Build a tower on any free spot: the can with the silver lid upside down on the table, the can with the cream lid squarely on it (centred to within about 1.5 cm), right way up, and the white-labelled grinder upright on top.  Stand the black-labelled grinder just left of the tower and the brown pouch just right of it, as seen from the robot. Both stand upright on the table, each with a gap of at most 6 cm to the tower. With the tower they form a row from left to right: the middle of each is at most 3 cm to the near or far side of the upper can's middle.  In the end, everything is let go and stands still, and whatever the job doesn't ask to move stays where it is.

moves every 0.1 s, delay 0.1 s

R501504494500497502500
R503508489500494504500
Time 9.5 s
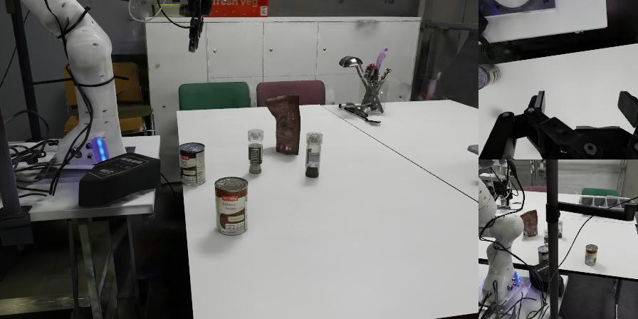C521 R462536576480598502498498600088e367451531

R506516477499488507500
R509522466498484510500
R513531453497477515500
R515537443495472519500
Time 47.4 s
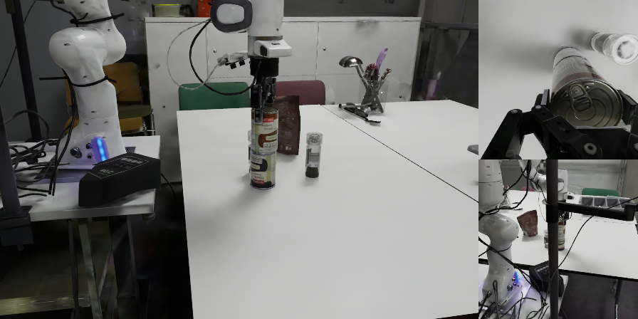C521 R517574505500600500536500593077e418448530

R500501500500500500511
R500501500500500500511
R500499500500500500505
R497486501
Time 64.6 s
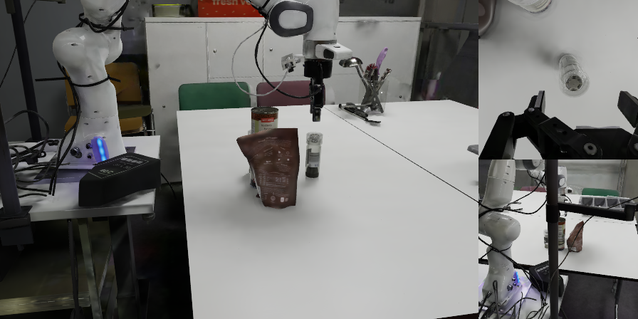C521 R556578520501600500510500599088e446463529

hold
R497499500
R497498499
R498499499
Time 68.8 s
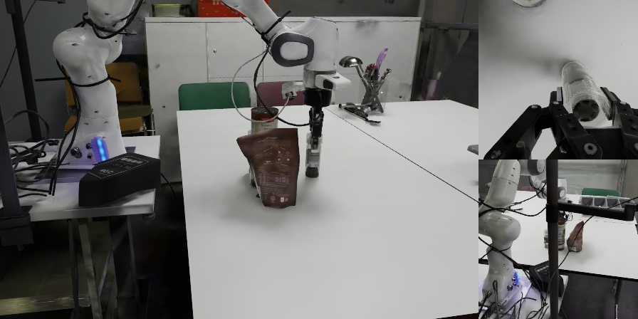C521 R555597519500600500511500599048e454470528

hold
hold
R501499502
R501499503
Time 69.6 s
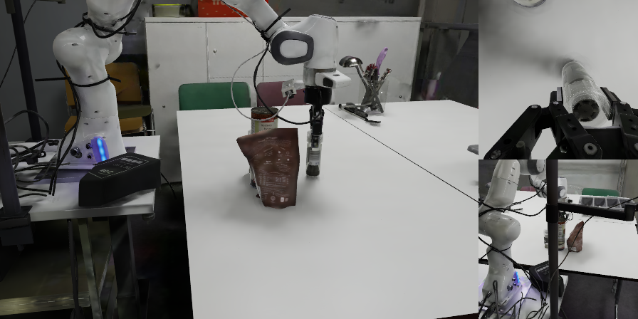C521 R556593519501600500511500599048e451468528

R495426501
R493412500
R489405498
R485403496
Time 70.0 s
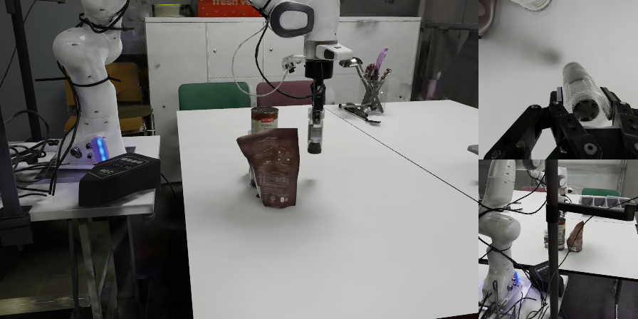C521 R555570519502600500512500599048e443461529

R476408491
R469412488
R455423482
R443432477
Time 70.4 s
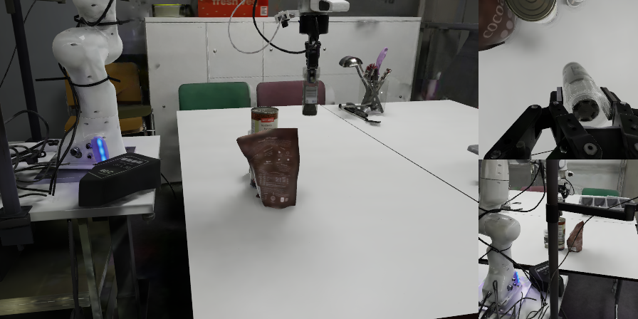C521 R545540515501600500512500599048e427452531

R432449473
R423463471
R429484475
R438500480
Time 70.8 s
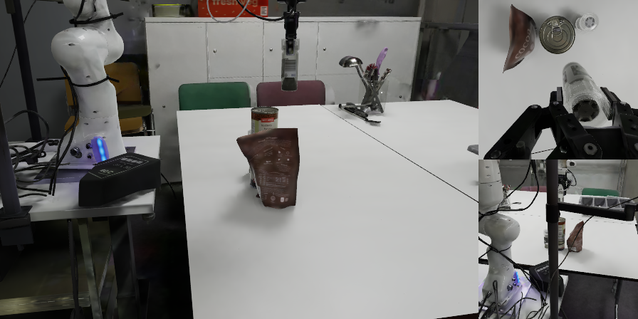C521 R526528507501600500512500599048e411447532

R457519489
R475532494
R491533497
R499530497
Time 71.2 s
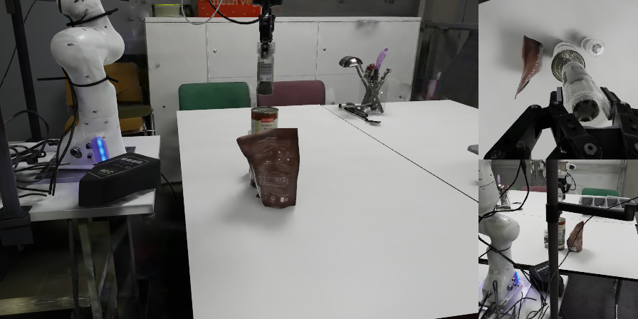C521 R517536506499600501511499599048e403446533

R503521496
R505514496
R507509496
R507506496
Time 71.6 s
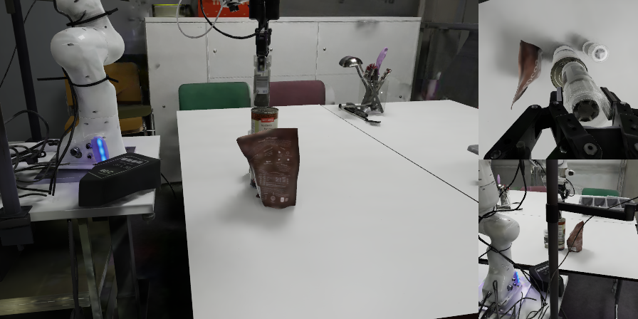C521 R516541506499600501511499599048e403446533

R508505496
R508505496
R508505496
R508505496
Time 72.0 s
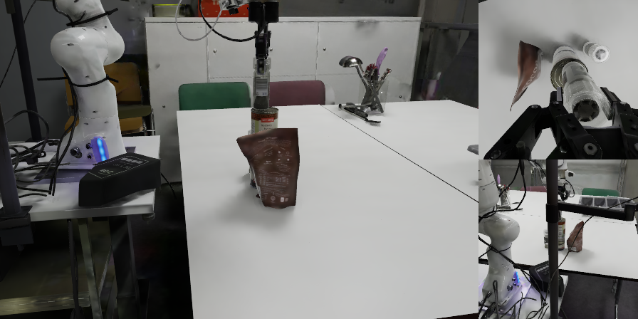C521 R515542506499600501511500599048e403446533

R509505495
R509505495
R509504495
R509503495
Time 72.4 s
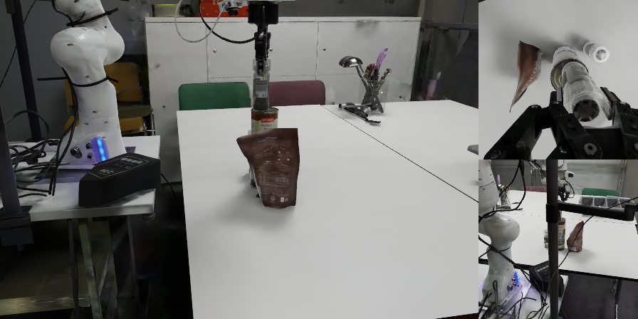C521 R515543506499600501511500599048e403446533

R509503495
R509502495
R509502496
R507502497
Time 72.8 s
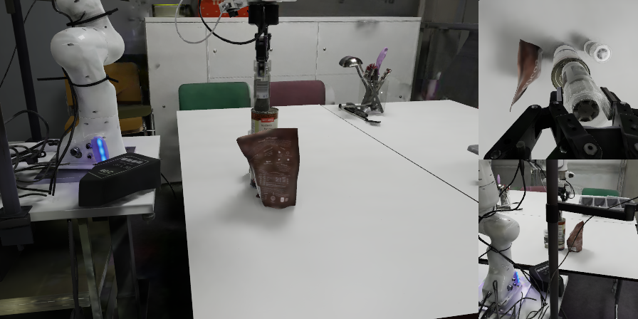C521 R516543505500600501511499599048e404446533

R506502499
R505502500
R503501501
R501502501
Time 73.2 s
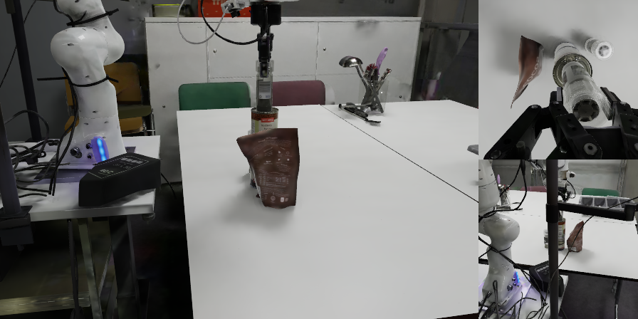C521 R518543504500600501511499599048e405446533

R499502501
R498501501
R498501501
R498501501
R499502501500500501524
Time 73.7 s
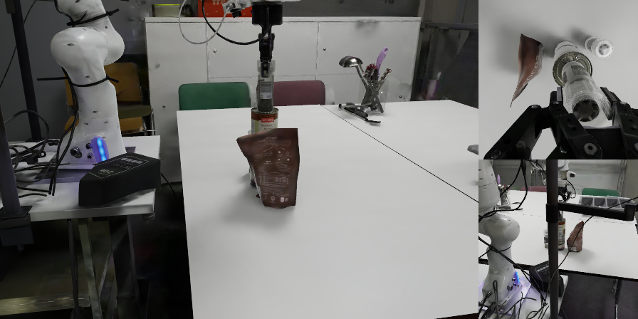C521 R518543504500600501511499599048e406446533

R500502500500500501524
R500501500500500501524
R500499499500500500517
R498486499499500499508
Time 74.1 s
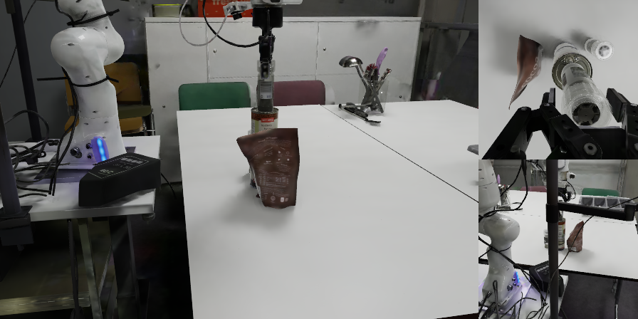C521 R518545505499600501510499599072e406446532

R495475500
R495458500
R492445500
R486439499499500500516
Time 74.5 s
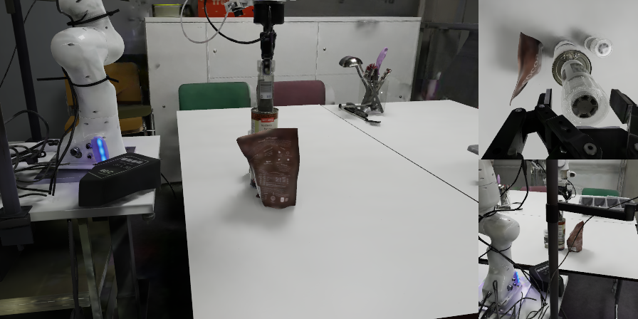C521 R519539505500600501510499599072e405446533

R481440498499500500516
R477452496499500500513
R475463494
R479476495
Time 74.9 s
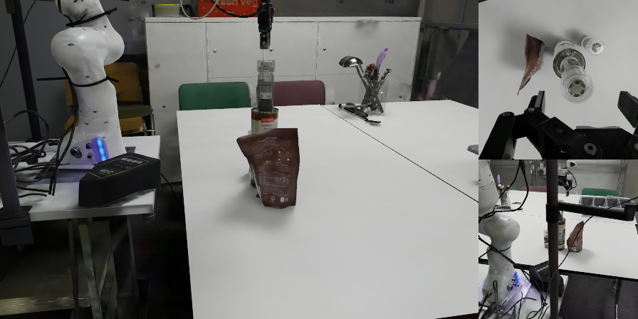C521 R516525504501600501510499599088e400445534

R483484496
R487489498
R488491498
R490492498
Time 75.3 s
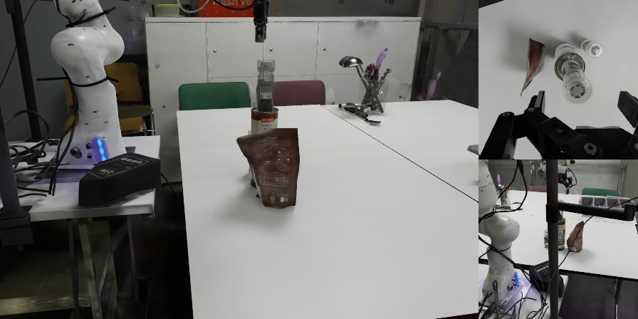C521 R514524504500600501510499599088e398445534

R492493498
R495496498
R497500498
R499502499
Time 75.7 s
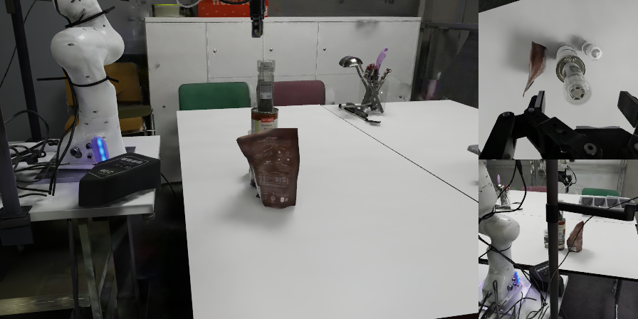C521 R512521504500600500510500600088e396445534

R500504499
R500503500
R501502500
R502501500
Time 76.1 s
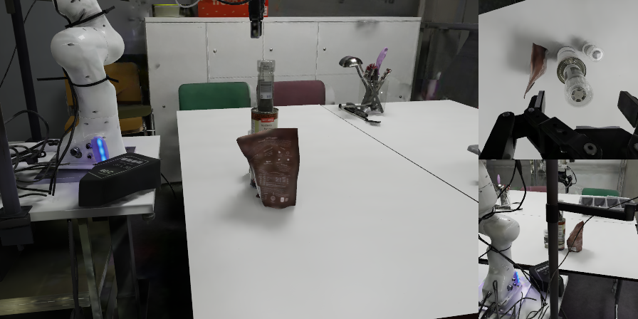C521 R512522503500600500510500599088e396445534

R502500500
R502500500
R502500500
R502500500
R502500500
R502500500
R502500500
R502500500
R502500500
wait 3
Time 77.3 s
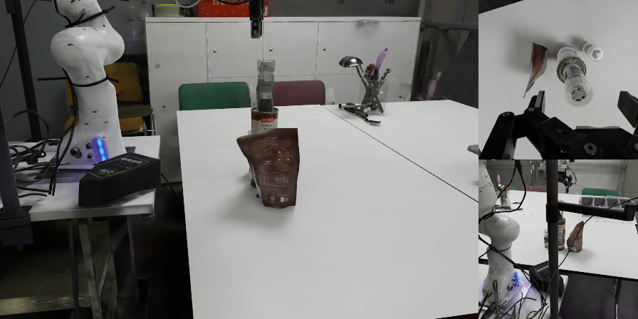C521 R512522503500600500510500600088e396445534

hold
hold
hold
hold
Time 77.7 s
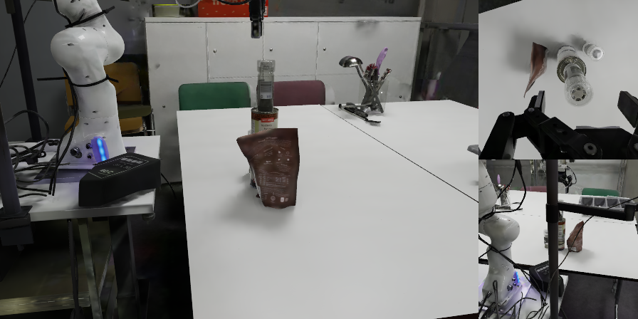C521 R512522503500600500510500600088e396445534

hold
hold
hold
hold
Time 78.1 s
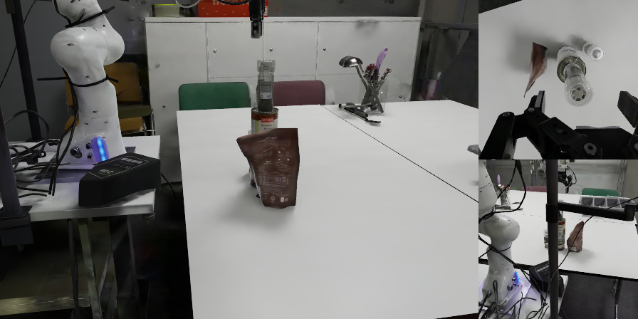C521 R512522503500600500510500600088e396445534

hold
hold
hold
hold
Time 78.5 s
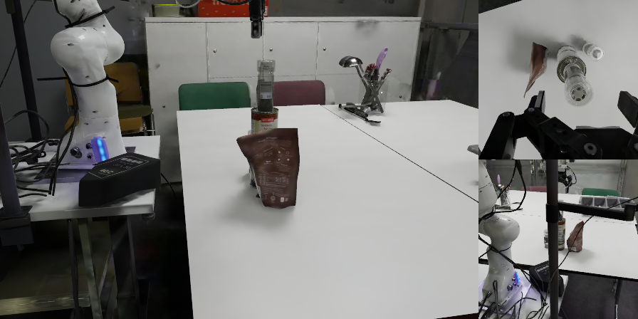C521 R512522503500600500510500600088e396445534

done
